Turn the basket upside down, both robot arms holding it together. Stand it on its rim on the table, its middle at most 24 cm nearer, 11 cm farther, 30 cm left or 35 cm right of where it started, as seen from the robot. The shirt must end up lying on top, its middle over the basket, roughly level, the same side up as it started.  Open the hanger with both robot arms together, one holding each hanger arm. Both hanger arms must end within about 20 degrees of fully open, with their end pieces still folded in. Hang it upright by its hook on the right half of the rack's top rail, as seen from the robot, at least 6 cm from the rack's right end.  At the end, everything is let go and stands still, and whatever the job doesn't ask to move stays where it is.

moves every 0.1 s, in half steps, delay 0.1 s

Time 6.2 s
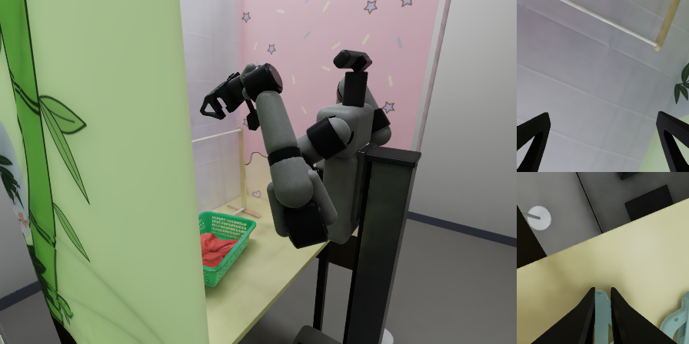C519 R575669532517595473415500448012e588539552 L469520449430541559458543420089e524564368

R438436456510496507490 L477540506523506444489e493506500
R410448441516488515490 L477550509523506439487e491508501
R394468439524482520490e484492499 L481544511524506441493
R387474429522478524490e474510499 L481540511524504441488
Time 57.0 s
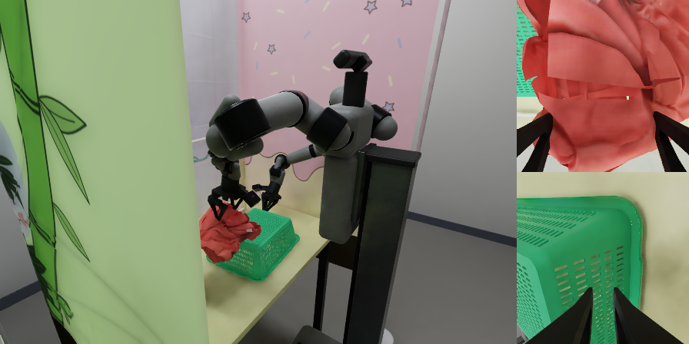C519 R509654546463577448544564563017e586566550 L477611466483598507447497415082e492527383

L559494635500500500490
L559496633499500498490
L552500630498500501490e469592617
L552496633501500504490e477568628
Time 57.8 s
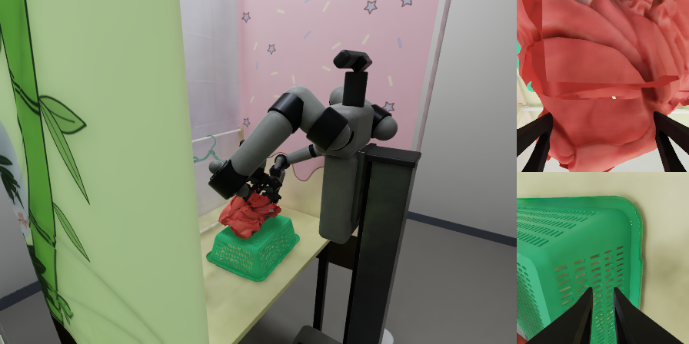C519 R509654546463577448544564563017e586566550 L495622503481598506446494416082e484560412

L521540482e498480497
L504532485
L485526489499494506490
L487524489
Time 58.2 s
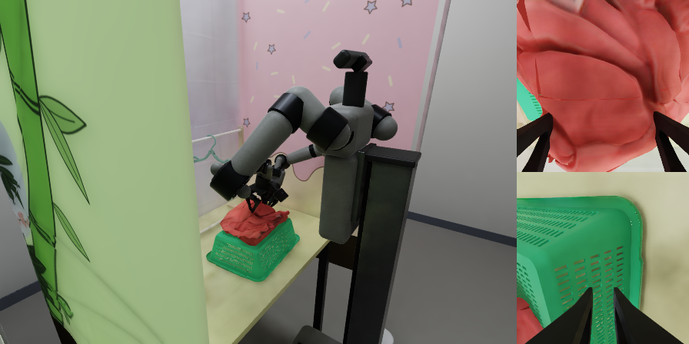C519 R509654546463577448544564563017e586566550 L500628502482598507445496417082e485560412

L493514493e496488501
L491506494e494484502
L489500495
L489498498
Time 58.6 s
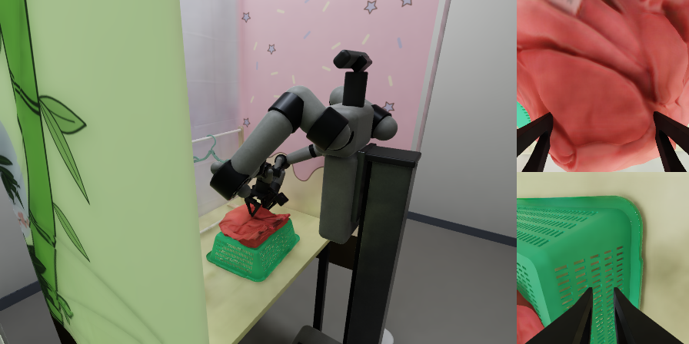C519 R509654546463577448544564563017e586566550 L500630501482598506445495417082e485560412

L490500497
L489498498
L492500496
L495500496
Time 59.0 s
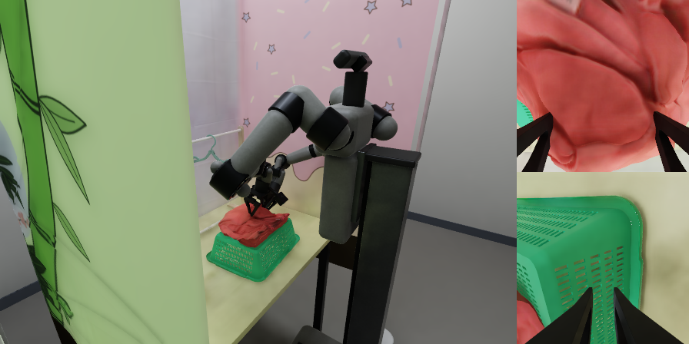C519 R509654546463577448544564563017e586566550 L500630501482598506446495416082e485559412

L496500498
hold
hold
hold
L499500498500500500514
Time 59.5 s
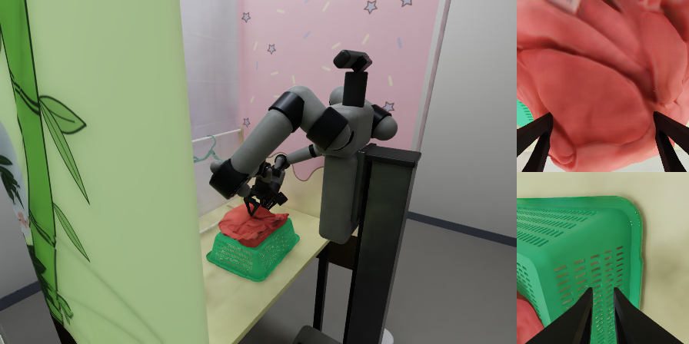C519 R509654546463577448544564563017e586566550 L500630501482598506446495416082e484559412

L499500498500500500509
L500500500500500500507
hold
hold
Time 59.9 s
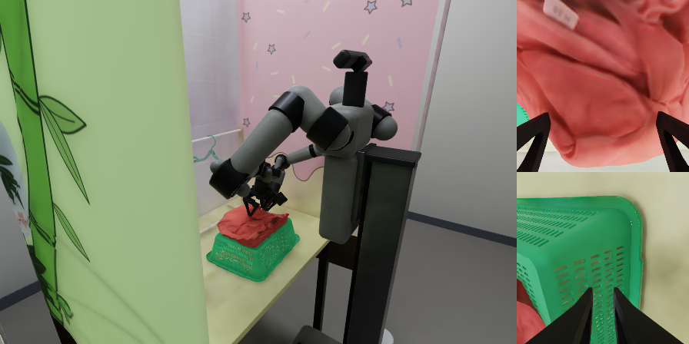C519 R509654546463577448544564563017e586566550 L499630501482598506446495416089e484559412

hold
L504484499
L507466500
L506434491
L503414483e483430487
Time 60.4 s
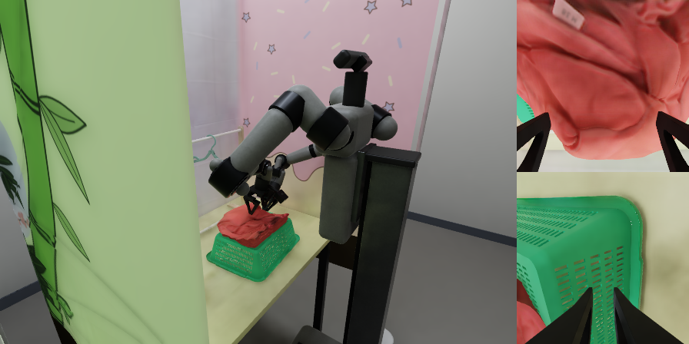C519 R509654546463577448544564563017e586566550 L501624500483598506446496416089e484554409

L468420446e489396451
L437434413
L431456409
L450470428
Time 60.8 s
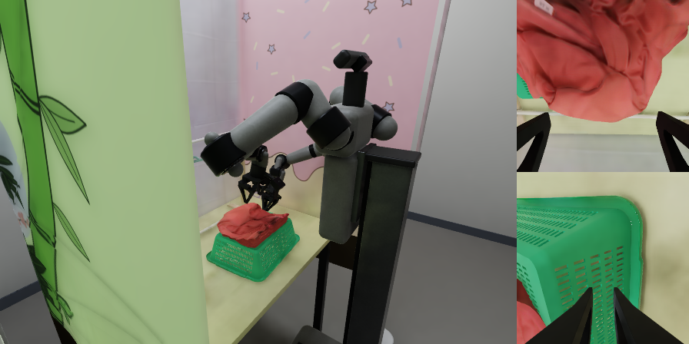C519 R509654546463577448544564563017e586566550 L491610487481598506448495415089e483539401

L481484464
L498494487e505478494
L503500498e500490503
L507500500
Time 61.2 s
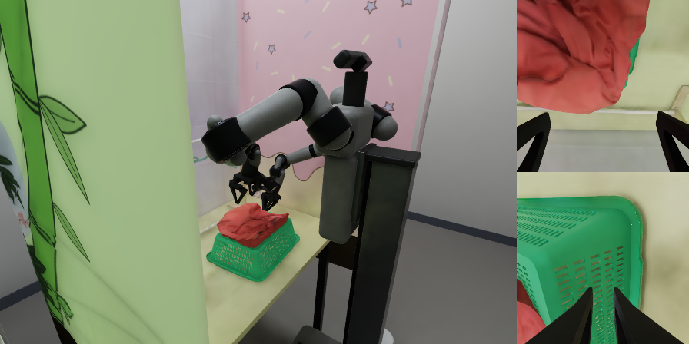C519 R509654546463577448544564563017e586566550 L489608483481598506447495415089e485531395

L503504500
L503502500
L503502498
L503502498
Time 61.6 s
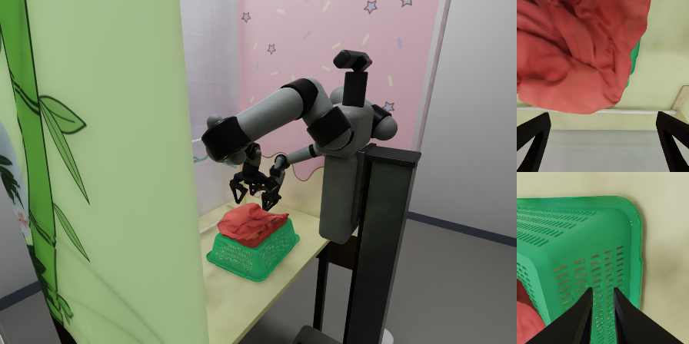C519 R509654546463577448544564563017e586566550 L489608484481598506447495415089e485531395

hold
hold
hold
hold
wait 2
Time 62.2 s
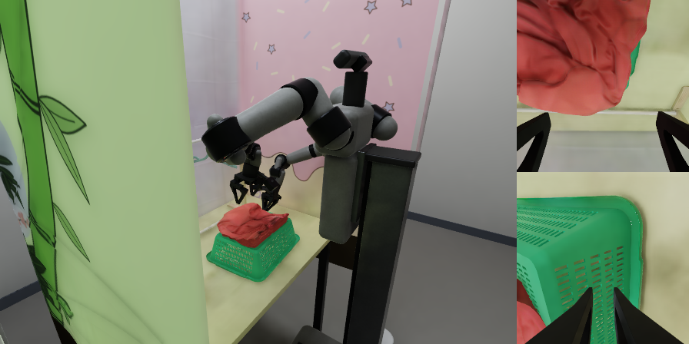C519 R509654546463577448544564563017e586566550 L490608483482598506447495415089e485531395

hold
hold
hold
hold
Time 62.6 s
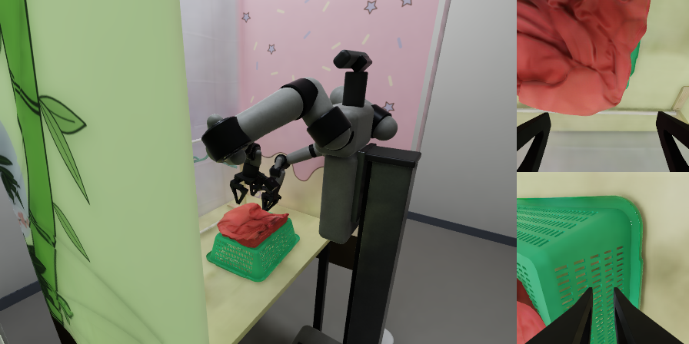C519 R509654546463577448544564563017e586566550 L490608483482598506447495415089e485531395

hold
hold
hold
hold
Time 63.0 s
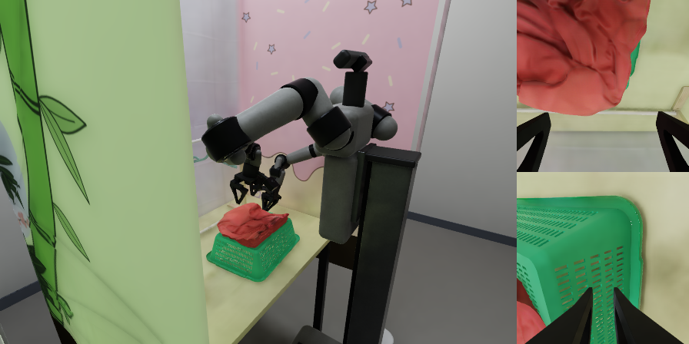C519 R509654546463577448544564563017e586566550 L490608483482598506447495415089e485531395

done
